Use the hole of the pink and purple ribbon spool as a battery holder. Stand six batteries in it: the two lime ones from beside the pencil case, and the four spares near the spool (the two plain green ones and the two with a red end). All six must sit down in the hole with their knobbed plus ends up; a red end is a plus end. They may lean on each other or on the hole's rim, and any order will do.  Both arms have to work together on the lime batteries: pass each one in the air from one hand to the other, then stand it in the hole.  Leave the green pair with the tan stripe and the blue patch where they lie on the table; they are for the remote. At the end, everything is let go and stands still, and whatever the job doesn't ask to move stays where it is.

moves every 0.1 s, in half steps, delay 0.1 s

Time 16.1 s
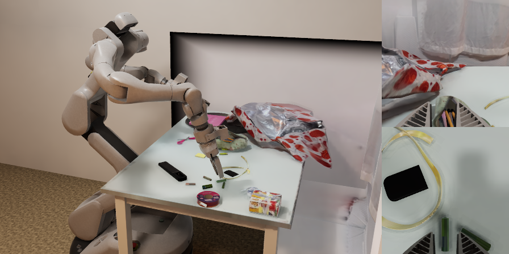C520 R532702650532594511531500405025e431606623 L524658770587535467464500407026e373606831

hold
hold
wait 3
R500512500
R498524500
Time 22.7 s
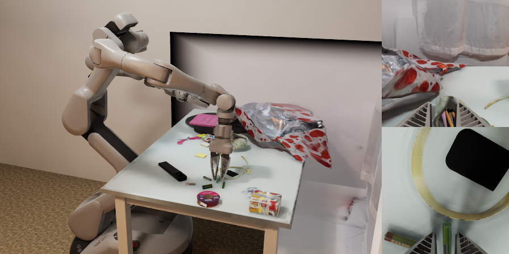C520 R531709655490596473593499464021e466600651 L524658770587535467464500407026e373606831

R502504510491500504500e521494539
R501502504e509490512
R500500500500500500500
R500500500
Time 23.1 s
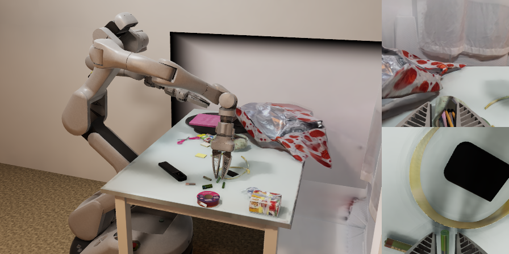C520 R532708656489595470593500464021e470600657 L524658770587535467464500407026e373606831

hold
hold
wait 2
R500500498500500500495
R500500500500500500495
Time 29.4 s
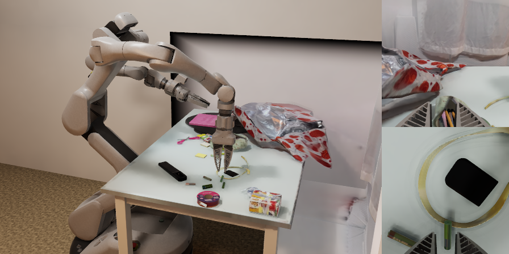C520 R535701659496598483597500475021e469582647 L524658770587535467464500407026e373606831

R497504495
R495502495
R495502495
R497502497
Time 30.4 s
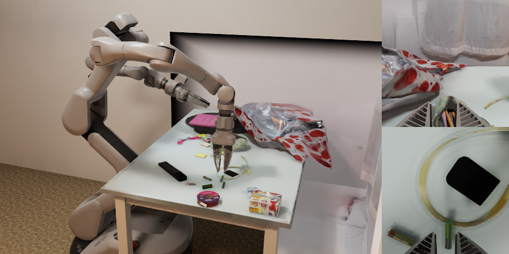C520 R535702658495598481597500474021e469583649 L524658770587535467464500407026e373606831

R502528502495500503500
R503530503495500503500
R501524506
R499518506
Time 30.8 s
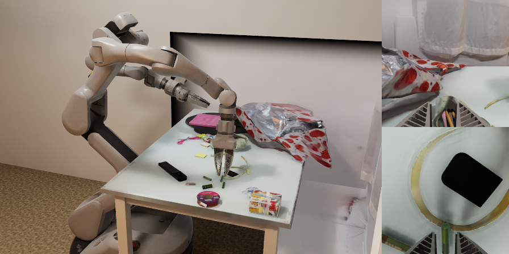C520 R535707657494597478596500474021e471587652 L524658770587535467464500407026e373606831

R501512504
R503508505
R503504505
R503502503
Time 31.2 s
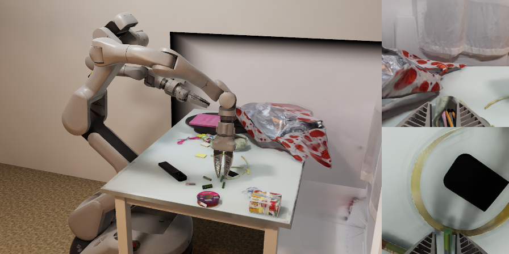C520 R534708657493597478596501473021e471589653 L524658770587535467464500407026e373606831

R505502503
R503502503
hold
hold
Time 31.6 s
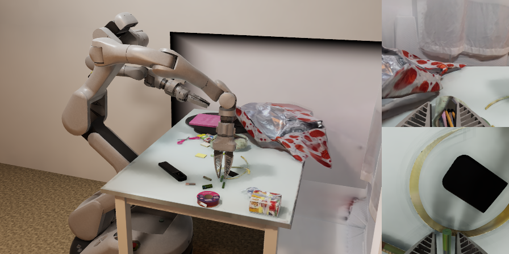C520 R535709658494597478597500474021e471589653 L524658770587535467464500407026e373606831

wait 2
R500500502500500500495
R500500502500500500495
R500500500500500500494
R500500500500500500494
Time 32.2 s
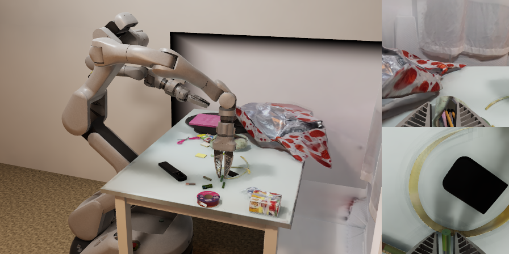C520 R535709658494597478597500474016e471589653 L524658770587535467464500407026e373606831

R500500500500500500495
R500500500500500500495
R500500500500500500495
R500500500500500500495
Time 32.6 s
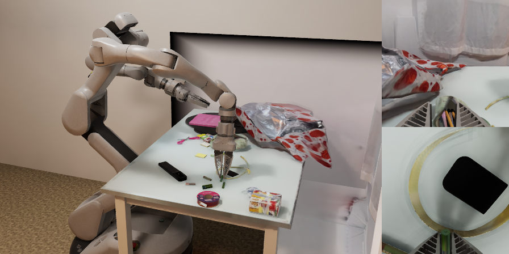C520 R535709658494597478597500474009e471589653 L524658770587535467464500407026e373606831

R500500500500500500495
R500500500500500500495
R500500500500500500507
R500492500
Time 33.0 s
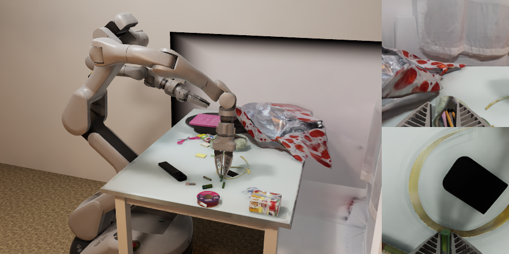C520 R535709658494597478597500474008e470588652 L524658770587535467464500407026e373606831

R500484500
R502464498513498495500
R502446498529496492500
R505448487550500477500
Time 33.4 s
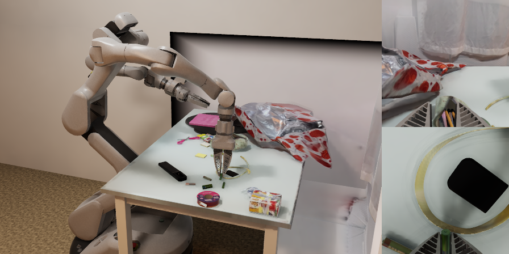C520 R534704659496599487597501477008e465585644 L524658770587535467464500407026e373606831

R505466487540504477500
R497470476551510471500
R498472480562518454500
R491480467543522464500
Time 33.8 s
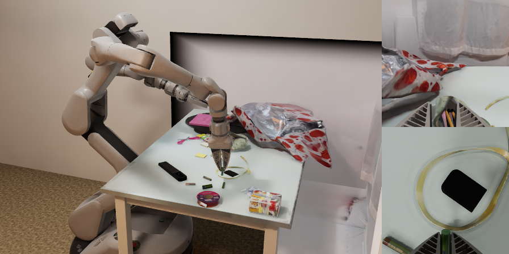C520 R536698656521595523595486471009e442584625 L524658770587535467464500407026e373606831

R481484467547528459500
R482480463553544442500
R460488439556560437500
R441494435549570442500
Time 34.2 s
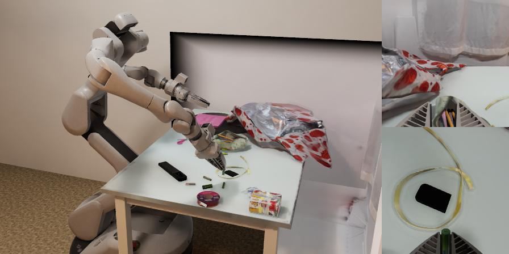C520 R534693649563567540573468439009e408592616 L524658770587535467464500407026e373606831

R428496431544578450500
R416500432543584462500
R408504434545586470500
R412514443542580479500
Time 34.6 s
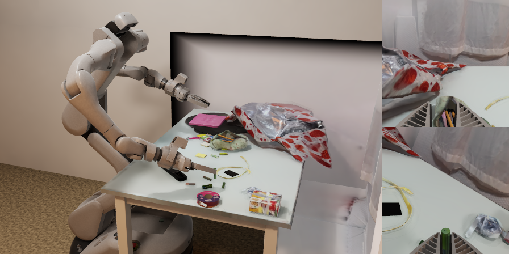C520 R521690632594533505513477404009e387600619 L524658770587535467464500407026e373606831

R419526454542576487500
R442528476532552495500e523530501
R462526496522530499500e523520501
R497502495510514498500
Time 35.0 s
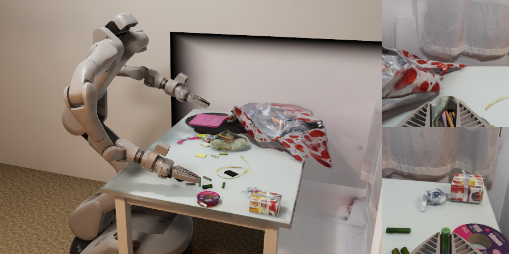C520 R507695624592530473472499404009e387605621 L524658770587535467464500407026e373606831

R504498501
hold
hold
hold
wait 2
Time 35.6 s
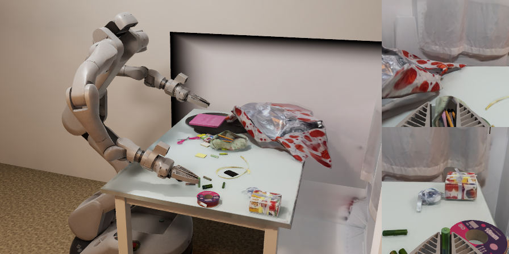C520 R507695625591530472471501404009e388606621 L524658770587535467464500407026e373606831

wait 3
R504500489500502500500
R506500478500504500500
R514498458500508500500
R522498442500512502500
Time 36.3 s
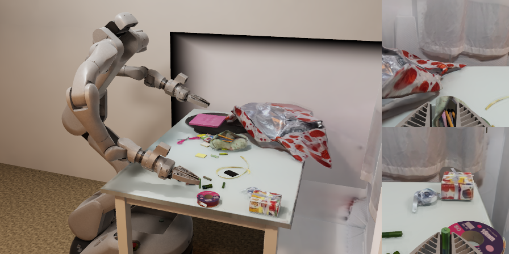C520 R508696620590531469467501405009e389606620 L524658770587535467464500407026e373606831

R535498442498512502500
R544498446498512502500
R538502465500508500500
R529504484500506500500
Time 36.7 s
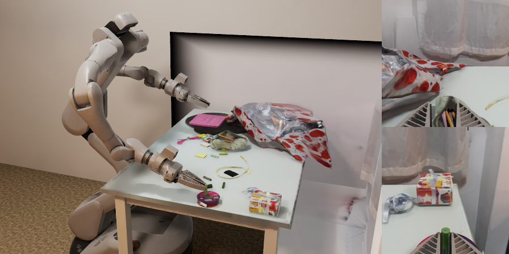C520 R515696609587532462459500409009e393606620 L524658770587535467464500407026e373606831

R515514495500502500500
R506522501500496500500
R500528500
R498528500500496500500
